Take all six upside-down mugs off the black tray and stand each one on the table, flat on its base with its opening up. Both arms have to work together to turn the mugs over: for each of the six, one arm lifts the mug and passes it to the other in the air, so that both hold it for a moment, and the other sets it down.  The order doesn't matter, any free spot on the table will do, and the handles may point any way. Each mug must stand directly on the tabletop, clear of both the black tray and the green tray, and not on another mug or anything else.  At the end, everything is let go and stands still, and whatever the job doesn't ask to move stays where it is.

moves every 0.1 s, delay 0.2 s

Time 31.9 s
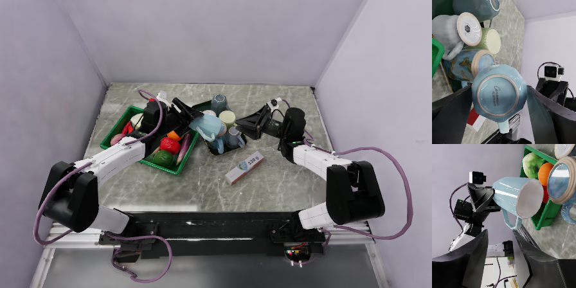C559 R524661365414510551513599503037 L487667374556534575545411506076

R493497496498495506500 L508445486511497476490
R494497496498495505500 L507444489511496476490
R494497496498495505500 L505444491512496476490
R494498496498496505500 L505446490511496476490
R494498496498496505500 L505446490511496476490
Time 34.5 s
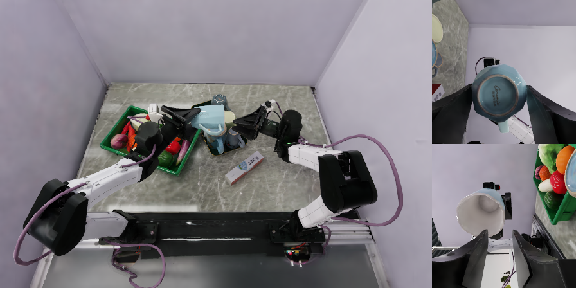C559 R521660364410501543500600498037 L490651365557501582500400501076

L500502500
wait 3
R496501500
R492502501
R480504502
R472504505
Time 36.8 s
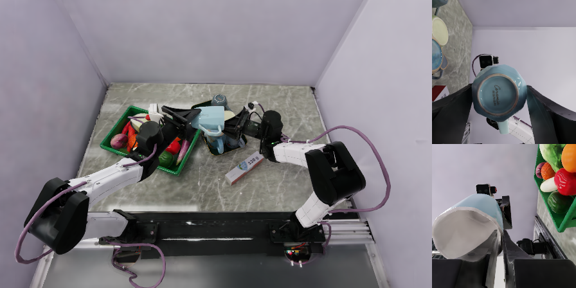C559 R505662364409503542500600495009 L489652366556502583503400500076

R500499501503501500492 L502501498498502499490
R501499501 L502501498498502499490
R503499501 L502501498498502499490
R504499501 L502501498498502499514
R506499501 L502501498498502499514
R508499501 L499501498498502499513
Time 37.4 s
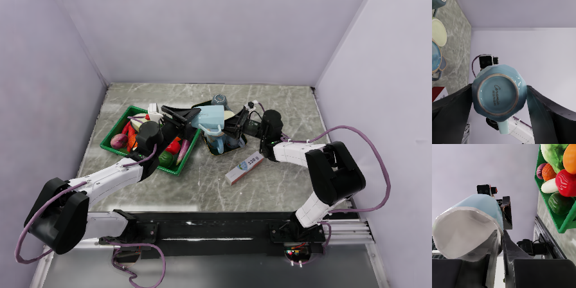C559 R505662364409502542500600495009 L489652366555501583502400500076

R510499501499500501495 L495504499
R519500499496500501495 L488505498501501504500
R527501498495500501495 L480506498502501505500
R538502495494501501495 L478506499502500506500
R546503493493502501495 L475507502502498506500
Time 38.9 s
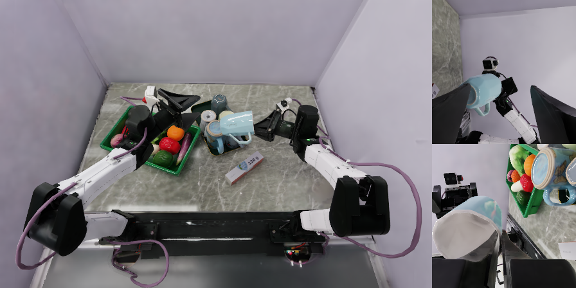C559 R536662361415523548528596504007 L490639368567498574506401492089

R529499464489494488495 L504556515495503535500
R533497463490496487495 L505557513495505536500
R533498460489496486495 L507559511495506537500
R527497463489497490495 L506558509495505535500
R530499463490498489495 L507561508496506536500
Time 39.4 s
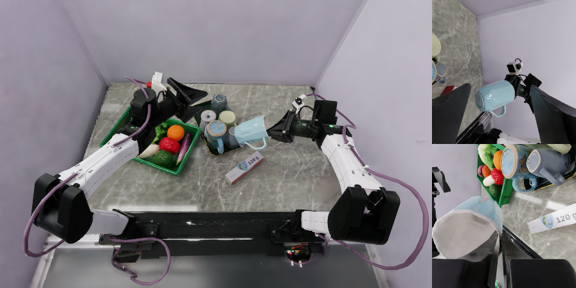C559 R551664355425548546556583504007 L494639373570512570529405487089

R529504463489499489495 L505566507496507537500
R524504465489499492495 L503565507496506535500
R525508467490500492495 L502569508496506536500
R525512468491501492495 L501572507496506536500
R523513470491502493495 L500571507497506535500
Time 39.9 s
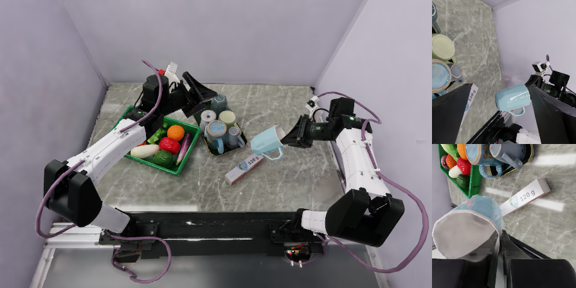C559 R565667348439566544575566504007 L500643376572526565548414481089

R524516471492503492495 L499572507497506536500
R523519471493502492495 L497573507498506537500
R522522470493503492495 L497571507498507536500
R523525467493503491495 L496570506499507537500
R524526467493504490495 L494571505498508538500
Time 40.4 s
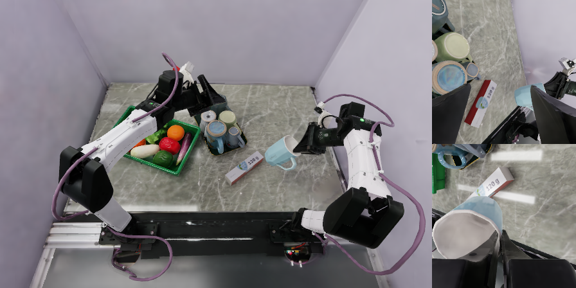C559 R579674343456579542588547505007 L506651380570539560563426475089

R522523469494504491495 L492568503498508537500
R523523471495504490495 L490567502499508538500
R525524473496504489495 L488568500499509539500
R521522476496505490495 L486565498498509538500
R521522477497505488495 L484564497498510539500
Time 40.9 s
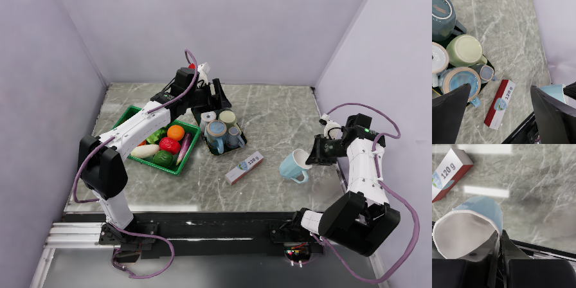C559 R591682336473588540596527504007 L511659383565551557574441468089

R519521479498505488495 L481563495498510540500
R515519481499505490495 L478559494498509538500
R513517483499506493495 L477558493497510538500
R509516486499506496495 L475557491497510538500
R507516487499506498495 L474555492497510537500
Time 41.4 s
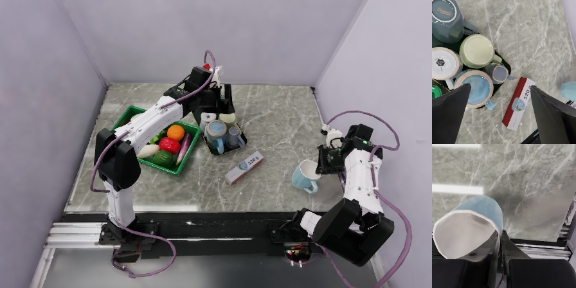C559 R601690330494592538600505506007 L514666385557562554582460460089

R502513489499506501495 L473553490496509534500
R498512490500506503495 L473550489496509534500
R496512491500507505495 L472548490496509533500
R495514490500507507495 L473547491497509534500
R493512490500507508495 L473546490496508531500
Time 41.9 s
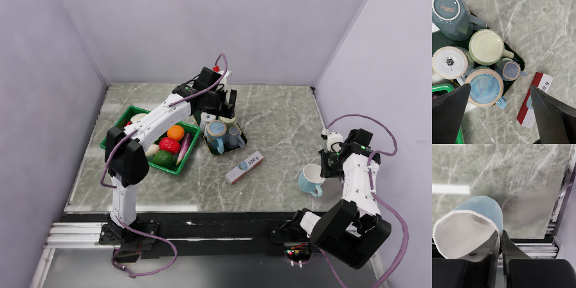C559 R607693329503592538600494507007 L514670385547570553586477453089

R491512491500507508495 L473546490495507529500
R489513492500506508495 L472546489495506526500
R488513492500506509495 L473543490495506524500
R488512492500506509495 L474542490495505523500
R488509492500507509495 L475542490494505522500
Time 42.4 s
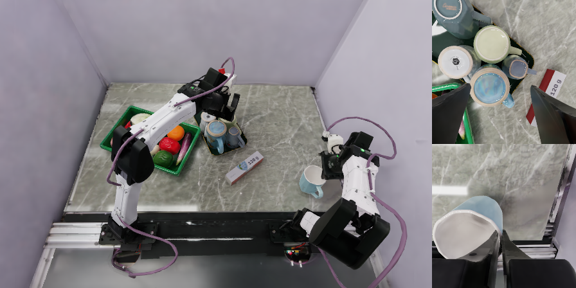C559 R608696328504592538600493506007 L513673385542574553586486451089

R488508493500507509495 L475541489494505521500
R487508492499507509495 L475541489494505521500
R487508492499507509495 L475541489494505521500
R487506492499506509495 L475541489494505521500
R488504494500506508495 L476540489493505520500
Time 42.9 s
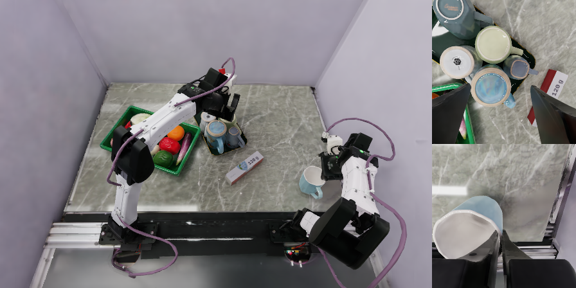C559 R608697328504592538600494506007 L513673385541574553586488451089

R489504495499504507495 L479535488494505517500
R492503495498503505495 L484525489495505513500
R495502496498501503495 L490511492497504508500
R497502496 L496500497499503503500
R499501497 L500496500
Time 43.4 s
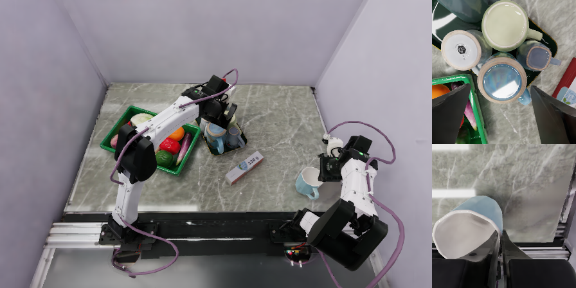C559 R605698327500592539600499501007 L507683383530583548586499448089

R499501498 L502494502
R500501498 L503494502
L504494503501499497500
L504494503501499497500
L504494503501499497500
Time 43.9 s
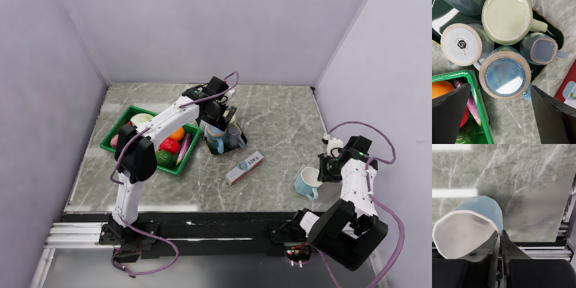C559 R605698327500592539600500500007 L506684382528584546584501446089

L503494503
L503496502
L502498501
hold
hold
hold
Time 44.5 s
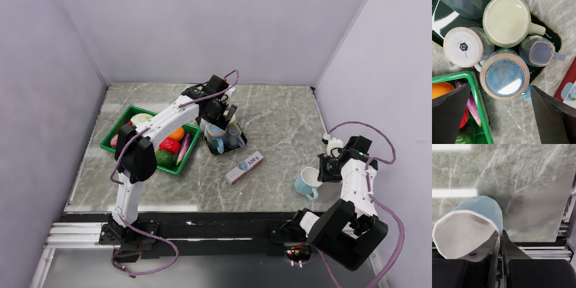C559 R605698327500592539600500500007 L507683382529583547584501447089

hold
L502500500
L503500499
L505500499
L506500498
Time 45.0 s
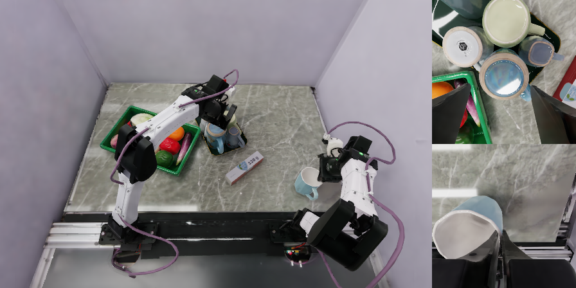C559 R605698327500592539600500500007 L507683382529583547585500447089

L508500498
L506500498
L505500499
L502500499
hold
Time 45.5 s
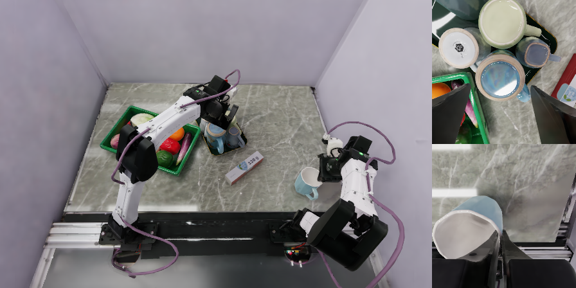C559 R605698327499592539600500501007 L508683382530583547585499447089

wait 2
R500501499499500500525 L501502499
R500500500500500500525 L501504500
R500500500500500500522 L501509500
R503497506503501498500 L500515501
R504493507504501498506 L499523500
R504489507504501498506 L498531498
